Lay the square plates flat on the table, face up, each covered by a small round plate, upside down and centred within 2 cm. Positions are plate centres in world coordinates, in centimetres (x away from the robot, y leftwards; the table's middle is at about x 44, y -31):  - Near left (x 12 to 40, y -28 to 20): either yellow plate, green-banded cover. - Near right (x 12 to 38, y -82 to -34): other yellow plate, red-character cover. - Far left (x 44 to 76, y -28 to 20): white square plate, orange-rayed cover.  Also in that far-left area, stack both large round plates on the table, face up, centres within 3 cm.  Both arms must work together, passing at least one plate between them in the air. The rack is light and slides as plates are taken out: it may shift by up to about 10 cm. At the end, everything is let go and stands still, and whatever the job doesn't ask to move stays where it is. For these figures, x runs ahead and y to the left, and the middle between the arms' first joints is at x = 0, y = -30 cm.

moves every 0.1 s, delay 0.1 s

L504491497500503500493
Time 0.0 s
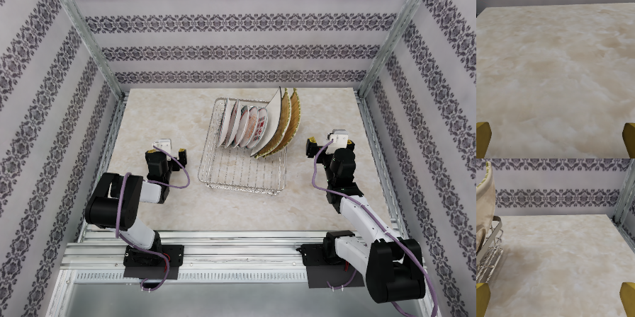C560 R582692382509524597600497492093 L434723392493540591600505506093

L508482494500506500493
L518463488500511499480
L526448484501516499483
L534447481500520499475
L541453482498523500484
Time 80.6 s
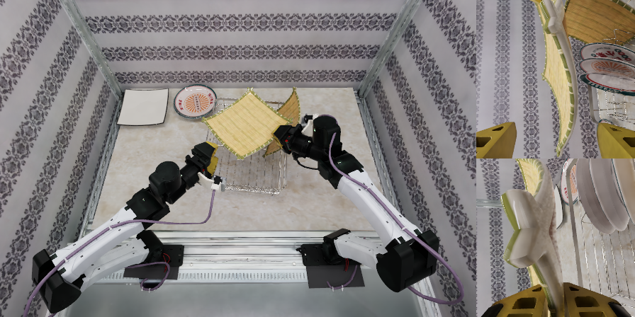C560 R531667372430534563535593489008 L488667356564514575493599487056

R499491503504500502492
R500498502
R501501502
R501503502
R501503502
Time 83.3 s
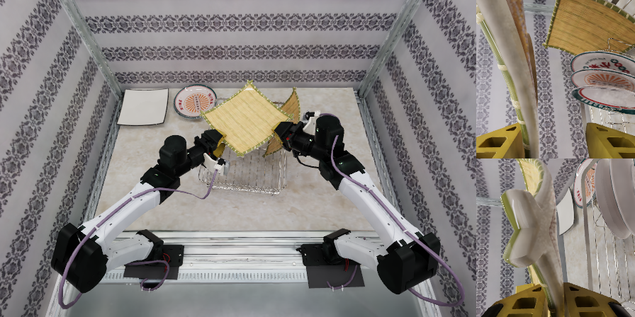C560 R531665373430530565533594492008 L494672371574520564490598480034

L509483496503504497500
L509484496503504498500
L508485496503504498500
L507487497502503498489
L504494498501502499489
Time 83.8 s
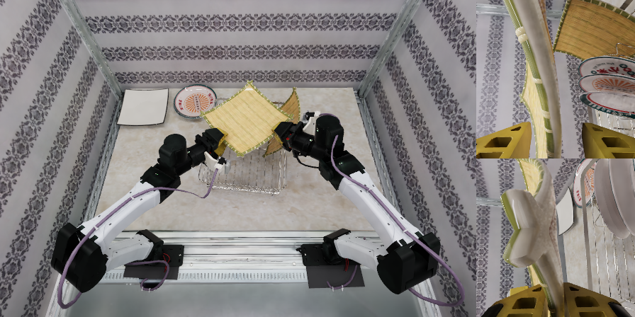C560 R531665373430530565533594492008 L496668370576517563492598483029

L502498499500501500494
hold
hold
hold
L500502500500500500485
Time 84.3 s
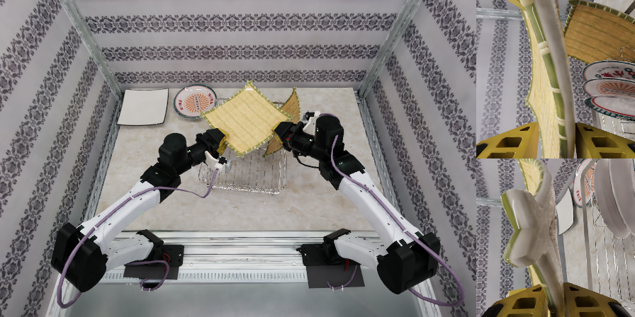C560 R531665373430530565533594492008 L496667370577516562492598484023

L500502500500500500485
L500501500500500500493
hold
hold
hold
L500499499501500500492
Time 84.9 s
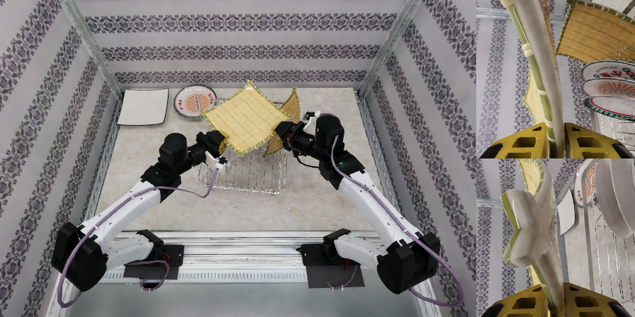C560 R531665373430530565532594492008 L496668370577517562492598483008

L500499499501500500492
L500499499501500500493
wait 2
R500501499500499499514
R500501499500499499505
hold
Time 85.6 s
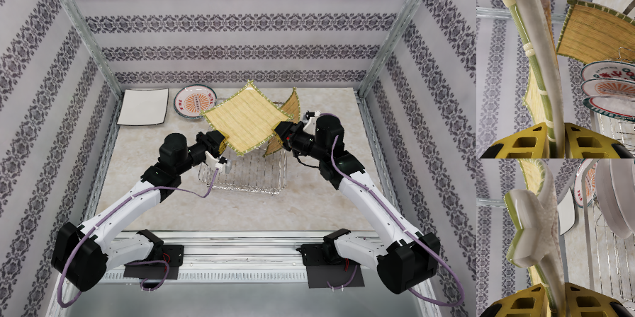C560 R530665373429529564532594493017 L497668370577517562492598483008

hold
hold
hold
hold
R503500498499501500521
R506499495499501500521
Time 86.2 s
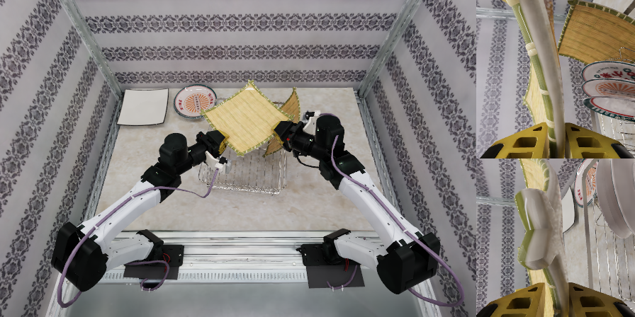C560 R530665373429529564533594493022 L497668370577517562491598483008

R516495487500502499511
R526492478500503498500 L498494502
R531495474501506494500 L498494502
R528502473502508491500 L497495502
R521515479502511485500 L498497502
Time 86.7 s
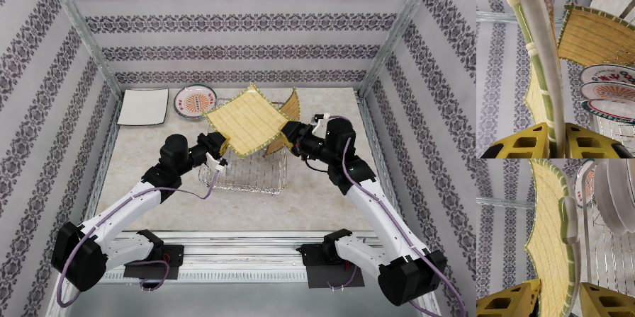C560 R536659366430527566534594498033 L497669369577518561490598483008

R519531487500516480500 L498495502
R518546493497521476494 L490495500500495498493
R521552497497524474494 L481496499498492499493
R524549500498526474495 L466499497496486499493
R527543503500526474500 L455503496494482500493
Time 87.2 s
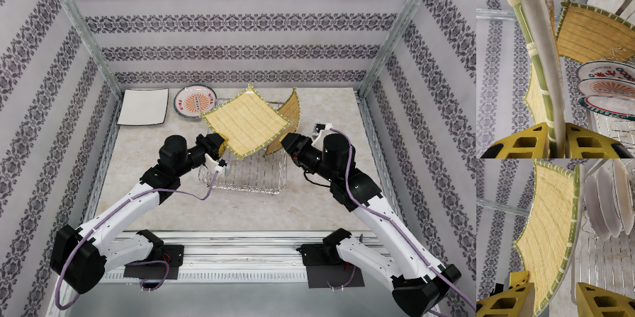C560 R536664360444534576551586498027 L494669368575519564490598482008

R528537504500524477500 L456507498493481500493
R528536505501524477500 L455511500490480500493
R527537504501524477500 L454515501489479501493
R524536503501522478500 L458516501489480501493
R524538505501523477500 L455516501489479501493
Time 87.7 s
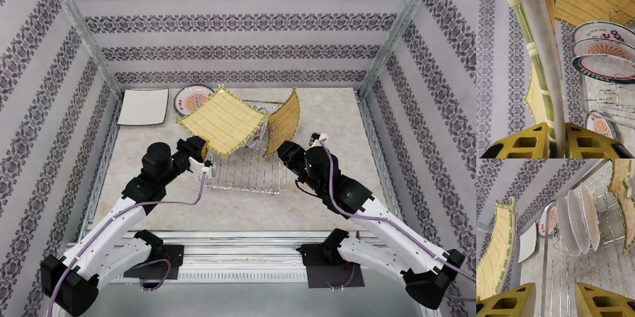C560 R538669359465538586565576493026 L477669367558524577494596475008

R524537506502524476500 L454516501489479500493
R522534505501521478500 L458515501490481500493
R522531505503522478500 L457515501491480500493
R522530506504523478500 L456516501490479500493
R521525504505521481500 L462514501492481500493
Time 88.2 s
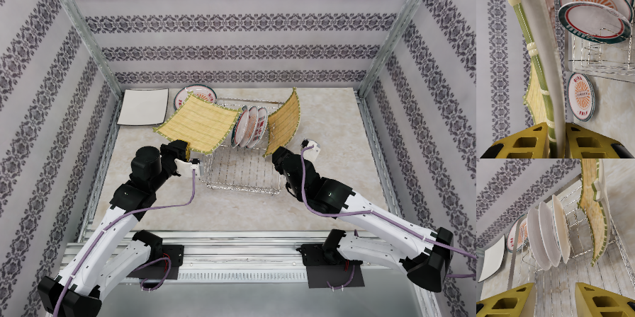C560 R538678361488541590579560483026 L462673367539534586498593464008

R521527507505521481500 L459515502491480500493
R523525509506521481500 L458515502492479500493
R521522508506518484500 L463512502493481499493
R522524511505517485500 L461513503493480500493
R523524514506516485500 L460515504493479499493
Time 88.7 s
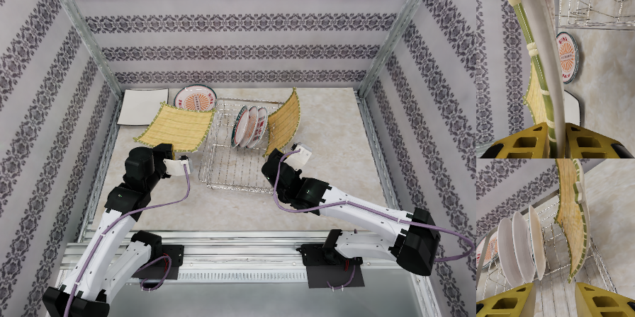C560 R540686364507538592584547474026 L449679367519543588504589455008

R522522513505514486500 L465513504494481499493
R524523515504513486500 L463518506493480500493
R525520517504511488500 L462524507492479500493
R523518514503510489500 L466523507492481500493
R521517510501509489500 L465529506492480501493
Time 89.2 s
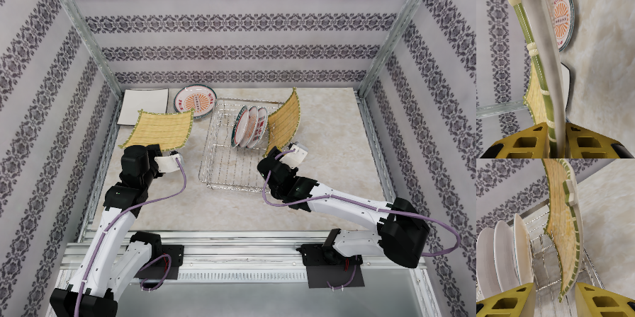C560 R542692372517534593585543469026 L436684370499549587513586451008

R518515507501507490500 L465532506493480501493
R518514504500507491500 L471528505494483500493
R518514500499507491500 L471529507496483500493
R516514497498506491500 L473528510498483500493
R516515496498506491500 L478521509500486500493
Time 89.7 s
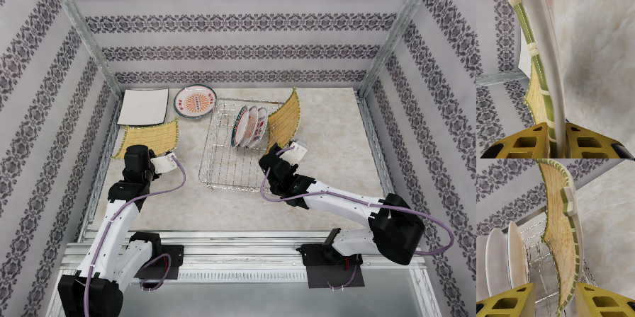C560 R543692374518531593585543469026 L427696370484559579520581445008

R516515496498506491500 L480524508501487500493
R516516496498506492500 L483521507503489500493
R516513496498506492500 L483522509503489501493
R512507497499505494500 L486514507503491501493
R508502498500504496500 L488511507503492500493
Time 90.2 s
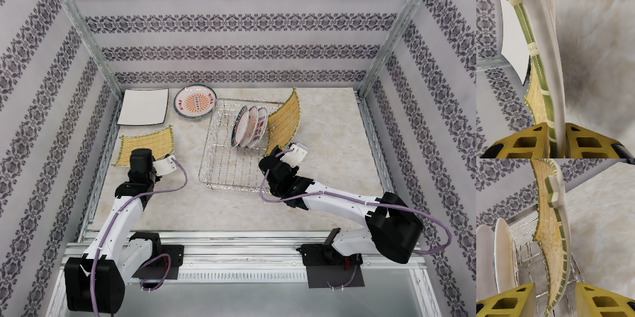C560 R545695374523531592586538466026 L423708371477562575524578442008

R506503498499502497500 L489508506505492500493
R503503498 L489511506504492500493
R502503499 L490513503502492500493
R501502499 L491511503502493500493
L491507503503494500493
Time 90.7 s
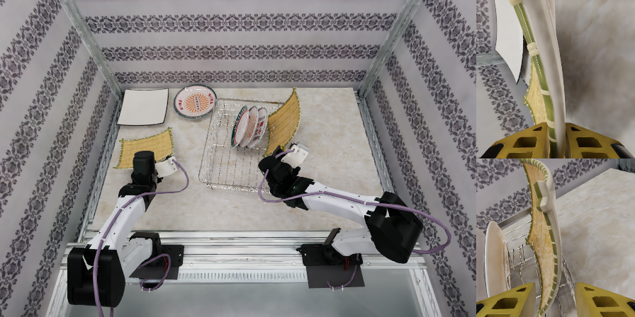C560 R547695373526531592586535464026 L422712372475561575525579444008

L492507503503494501493
L492508503502494501493
L492509502502494501493
L493507502502494500493
L493504502502495500493
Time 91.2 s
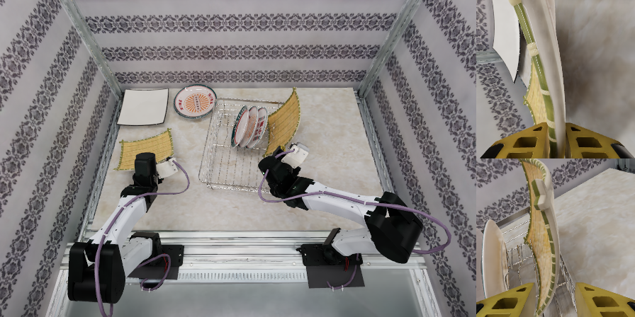C560 R547696373526531591586535464026 L422714372474561575526579445008

L493502502502495500493
L494501502502495500493
L493502501501495500493
L493503501501495500493
L494502500501496501493
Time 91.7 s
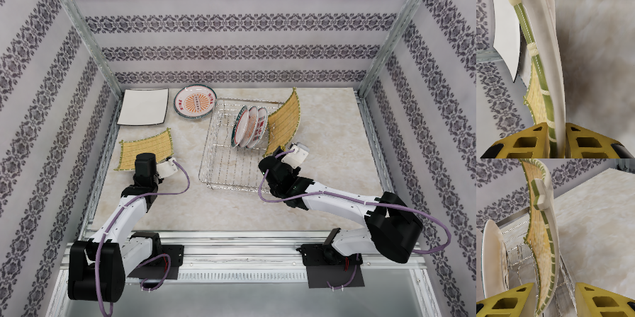C560 R547696373526531591586535464026 L421714372473560575527580446008

L495501500501497501493
L496500500
L498499501
hold
hold
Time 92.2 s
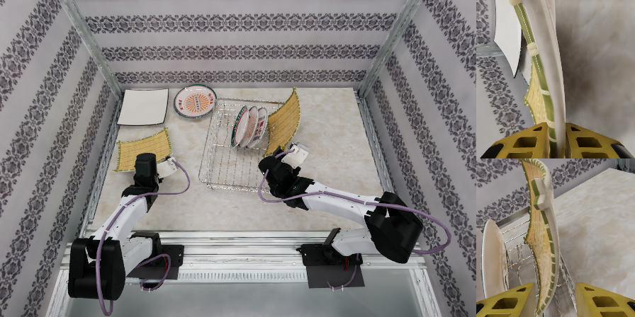C560 R547696373526531591586535464026 L420715373471559575528581448008

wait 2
R501500505 L499513498501500500493
R503501510 L497526497
R504503515 L497525497
R502503519 L499512500
R498504515 L502503502502501500514
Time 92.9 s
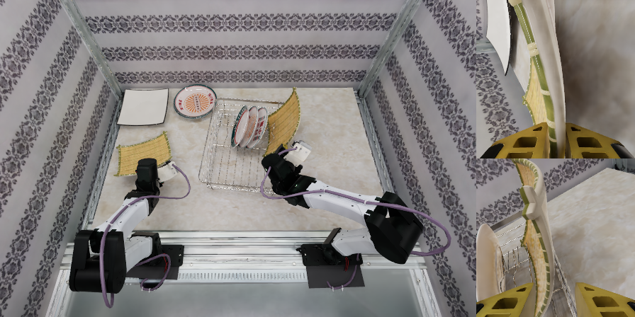C560 R550696376527532591585536462026 L419721372469558575528581449008

R494504510 L503504500
R493502505 L503509498500502500514
R494501504 L504519494496502500500
R496504511 L506533490494502500505
R498507518 L507541488494502500500
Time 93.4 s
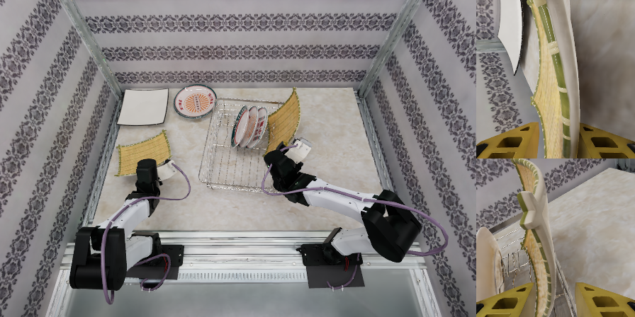C560 R550696378526532591586536463026 L418721373468554578528584454025

R500508524 L508541486494502500500
R500506527 L509533488496503500500
R496500520502498501500 L513517486
R495496513502498501500 L516509481
R494493508503499501500 L518504473498502498500
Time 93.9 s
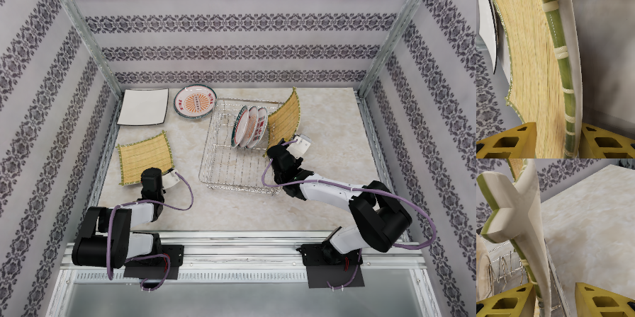C560 R552701385527533590586533462026 L420731369468555578527584452026

R494493507503499502500 L516501469496501498500
R494493507503499502500 L510494470492500497500
R495494506 L504493472486500497500
R495494505 L500495474482500497500
R496494504 L503492479480502496500
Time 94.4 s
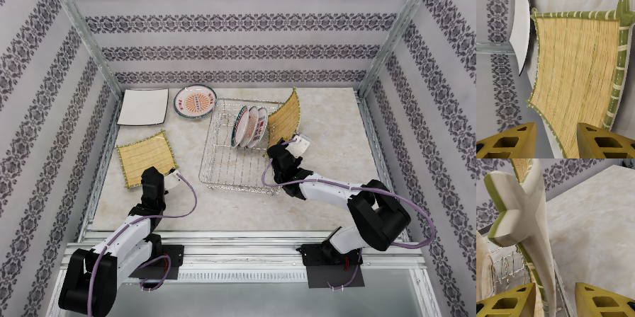C560 R551701386526532591587534464026 L424715366471544585532588465027

R497494504 L506494479479503495500
R498496502 L508495479479504494500
L515493481480505491500
L521493483481505489500
L523497485481505489500
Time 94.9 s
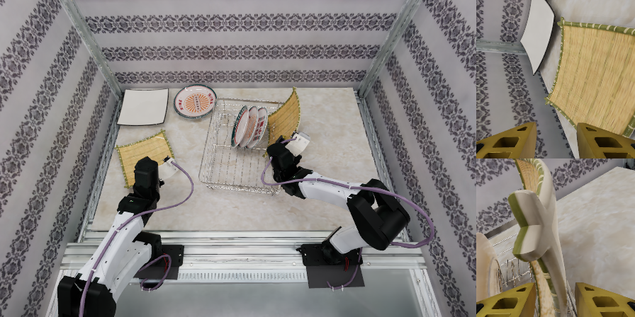C560 R550699387525531592586536464026 L426699367473549583540584464027

L531501487481505487500
L537506488481506485500
L539508488481506485500
L540508489483505484500
L542509490483504483500
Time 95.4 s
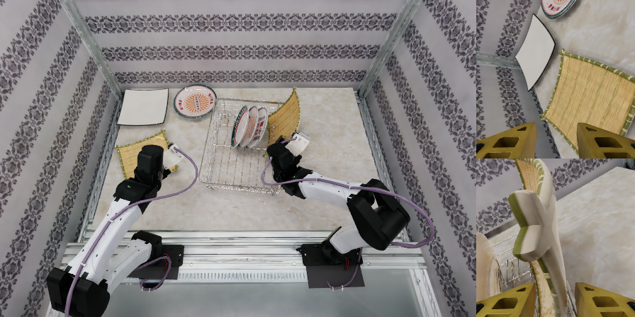C560 R550699387525531592586536464026 L438689370486555582552575459027

L546509491484504483500
L533514488485503488500
L533515488485503488500
L534515489485503487500
L544511493485504485500
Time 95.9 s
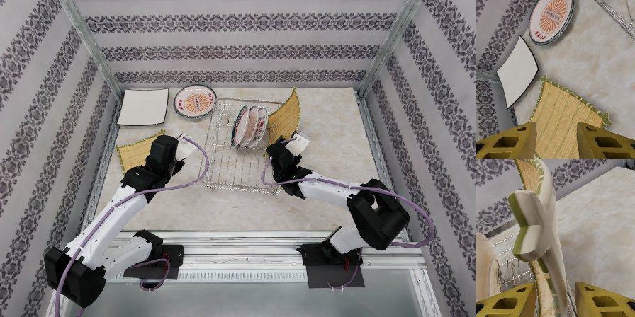C560 R550699387525531592586536464026 L451685373497559581565562457027

L548511494486504483500
L548512493486504483500
L547513494487504483500
L549513496488504483500
L551512498489504482500
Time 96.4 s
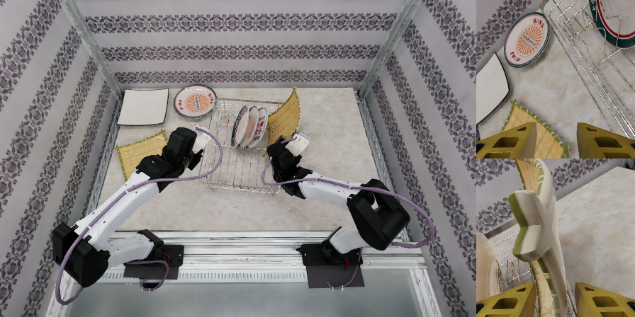C560 R550699387525531592586536464026 L469685376512562578576545453027

L552511499490504482500
L551514501491504483500
L551516503491504483500
L545518502492504485500
L542521504492505487500
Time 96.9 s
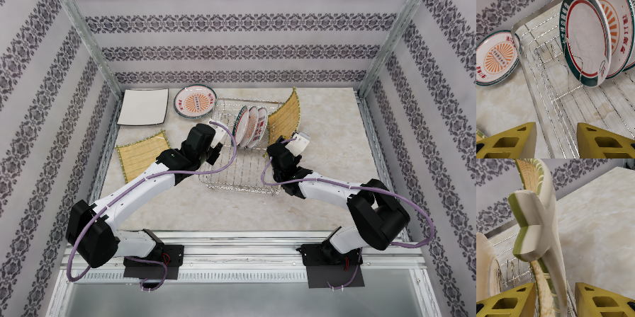C560 R550699387525531592586536464026 L486688381524560576584526452027

L538521503493505489500
L535523503493505491500
L528520499493506494500
L523519497493506496500
L520519496493506497500
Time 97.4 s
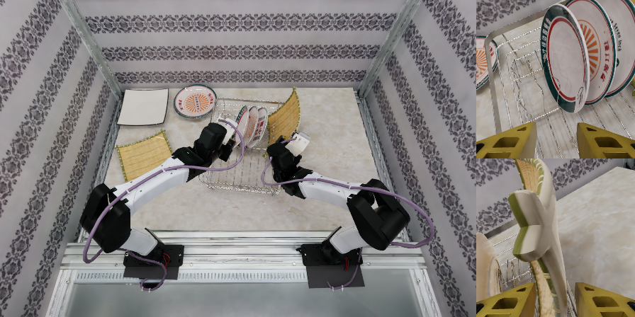C560 R550699387525531592586536464026 L494692386531557576587516453027

L519522496493506499500
L517523495492506500500
L515523494492506501500
L514521492492506501500
L513521492492506501500
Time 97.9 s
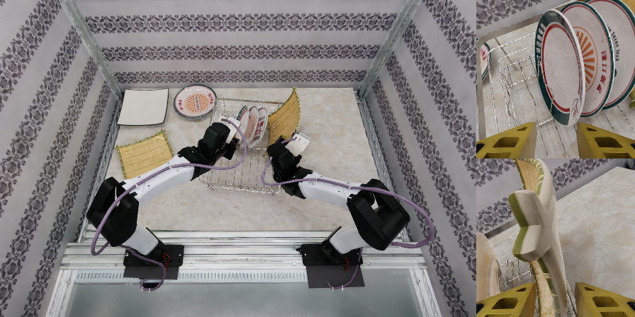C560 R550699387525531592586536464026 L497694389533555577587513453027

L513522492492506501500
L512523492492506502500
L510522491492506502500
L509520489492506503500
L508519488491506503500
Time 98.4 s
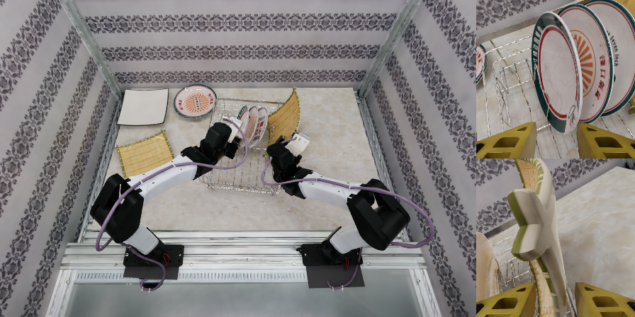C560 R550699386525531592586536464026 L499695390534554577588512453027

L507520487491506504500
L507521487491506504500
L507521487491506504500
L505519488491506504500
L503516489493504504500
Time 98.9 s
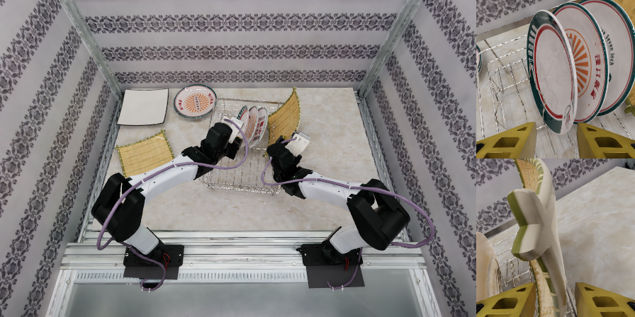C560 R550699386525531592586536464026 L501697389537556575586510450027

L500512491494503504500
L499508494496501503500
L497505497497500503500
L497503498
L498501500
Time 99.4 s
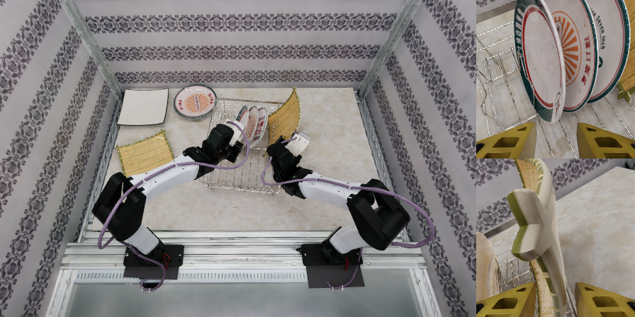C560 R550699386525531592586536464026 L501700387537561571585510448027

hold
hold
hold
hold
R499499500500500498490 L504500506
R498499501500500496490 L508500512
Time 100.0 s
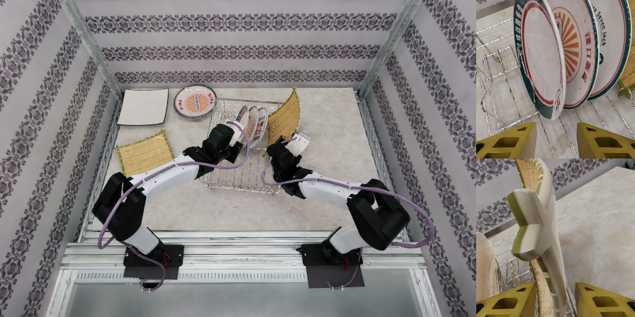C560 R550699386525531592586536464022 L501700387536561570585510448027

R497498502501500494478 L511501518
R498497502501500492482 L512501521
R498489502501500494492 L507500515
R498480501502499496492 L503499508
R500466501502500497492 L499499503
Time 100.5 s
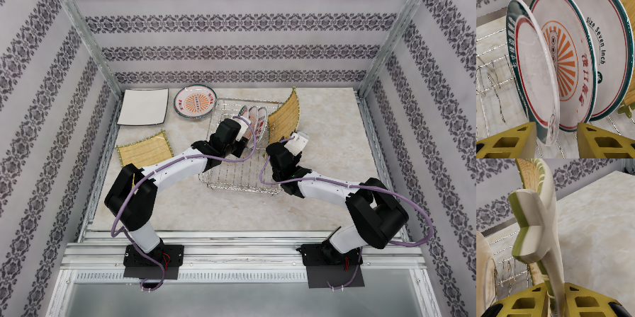C560 R550699387526531591588530464008 L506701392536561570584510447027

R502453500 L499499502
R504446499504500500492 L499499502
R510438496506501503492 L499499502
R514432494508501504492 L499499502
R517429493508501505492 L499499502
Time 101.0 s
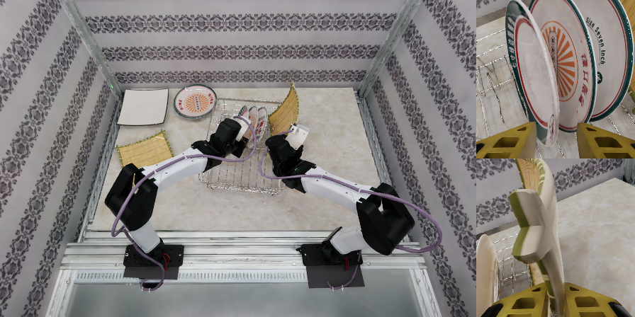C560 R551690386526535590591522465008 L506701392536561570584510447027

R514440496509502505492 L499499502
R516441495509502505492 L500502505
R517441493509501505492 L503504509
R521436491508501504492 L505507512
R519439493510502505492 L505506510
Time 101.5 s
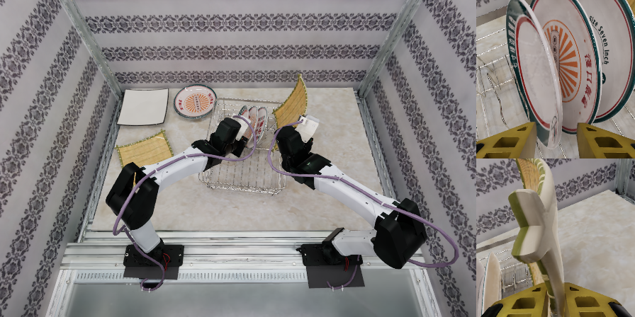C560 R556677384526536589591521464008 L506703394536562570584511447027

R520436492511502505492 L505504510
R521438491510501505492 L506502511503500498500
R523435489509501504492 L508502513503500497500
R520440490510501505492 L507501511503500498500
R522440489510502506492 L505498508502501498500
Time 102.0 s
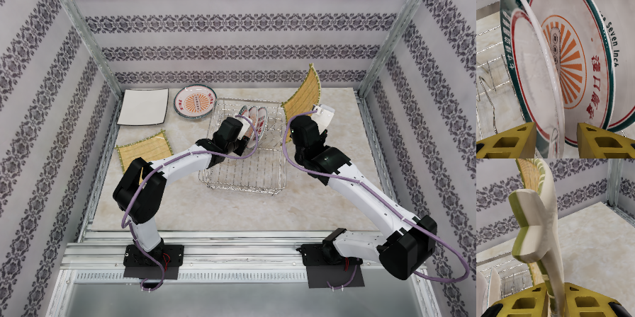C560 R562662381527535589591521464008 L507707397535563569584511447027

R526442487509502507492 L504495505502500498500
R524447488509502507492 L503494504502500498500
R529453485510504512492 L503496503
R531461483510504516492 L502498502
R536476482509507522492 L502498502
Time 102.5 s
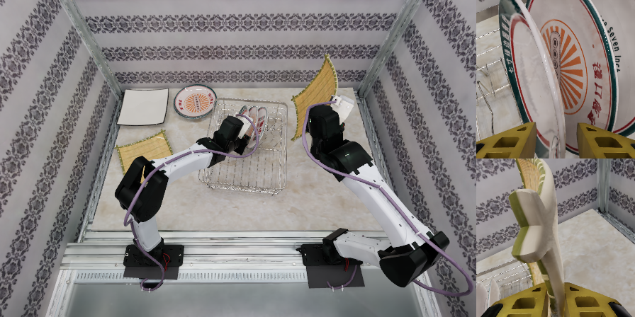C560 R572654378529539588589524460008 L508706398536562570584511447027

R537486482510509527492 L502498502
R533495483511509531492
R530504485511508531492
R518504490510505525492
R514507493510504524492
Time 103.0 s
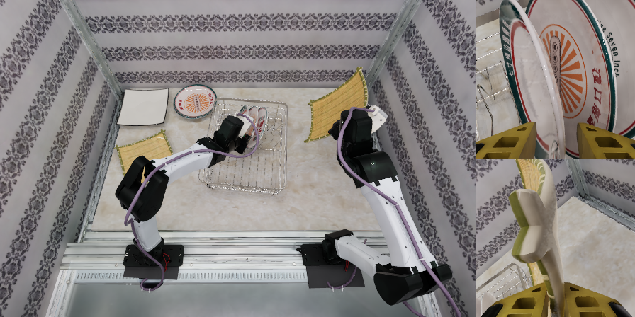C560 R588659370531548582572545447008 L508706399536561570584510447027

R514507495512504525492
R513502496513503522492
R517501497514505522492
R515500499515504522492
R513499500516504520492
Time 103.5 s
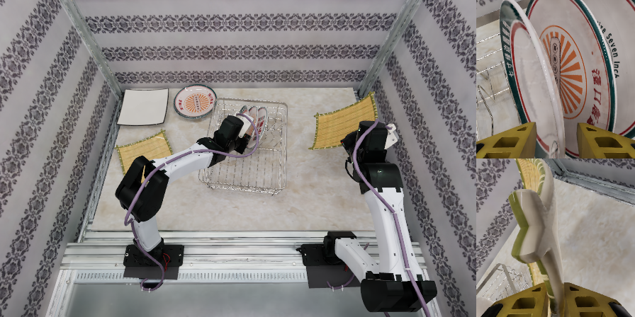C560 R597672365526559577553558438008 L508705399537561570584510447027

R514501502517504519492
R513500505518503518492
R514499507519502517492
R515500508519502516492
R513501510519501514492
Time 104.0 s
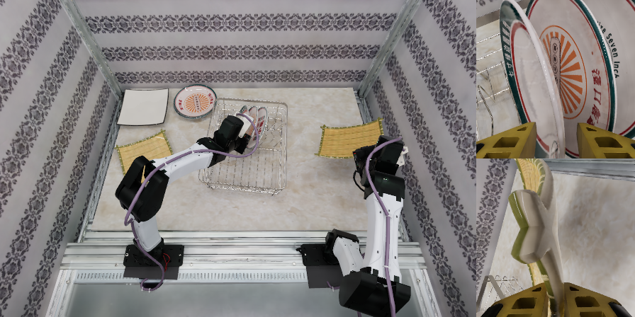C560 R606687359522567571527566430008 L508705399537561570584510447027

R512501511520500513492
R511503512519500511492
R512505513519499509492
R511504515518499507492
R510508516517498505492
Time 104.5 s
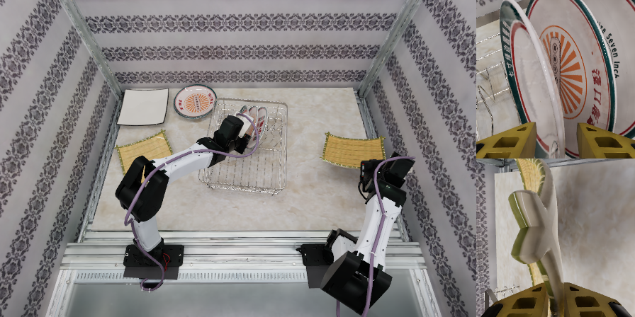C560 R612701356516568571507571430008 L508705399537561570584510447027

R508508517516498504492
R507506517516497502492
R506496518516497500492
R506491518517497498492
R505489519516497497492
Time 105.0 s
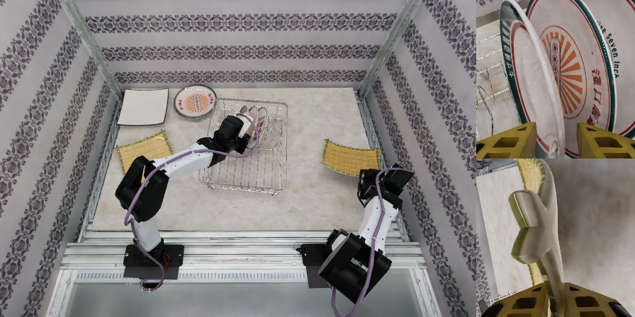C560 R614712355512569572498572431008 L508705399537561570584510447027

R504490517515497497492
R504491516514497497492
R503490515514497497492
R504489515514497497492
R503489514513497497492
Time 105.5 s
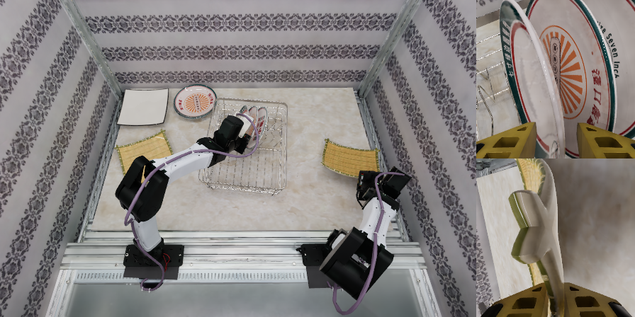C560 R615716356511567574497574433008 L508705399537561570584510447027

R502491513512497497492
R501492512511497497492
R501491512511497497492
R500490511510497498492
R500489510510497498492
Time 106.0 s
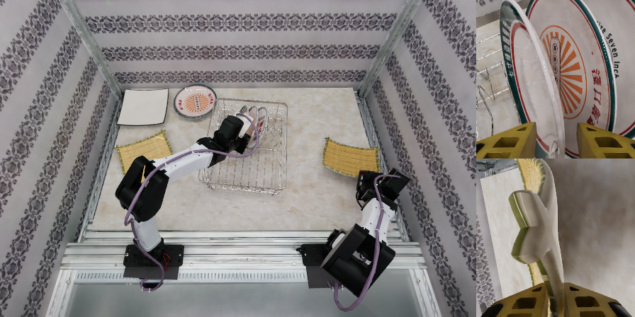C560 R615717357512565575498576435008 L508705399537561570584510447027

R500489509509497498492
R499489509509497498492
R499489509509497498492
R500488509509497498492
R501487508508498497492
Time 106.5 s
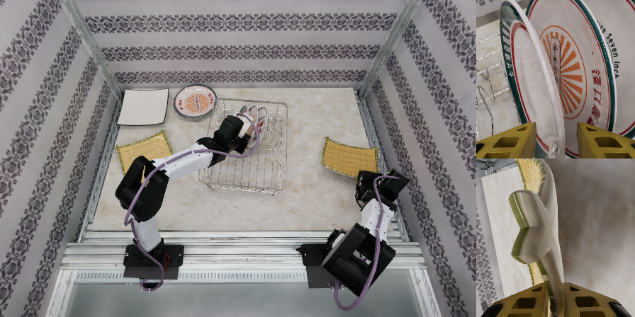C560 R615717357510563577498577436008 L508705399537561570584510447027

R503486508507499496492
R504487507506499496492
R503489505504500497492
R502493503503500498492
R502495502
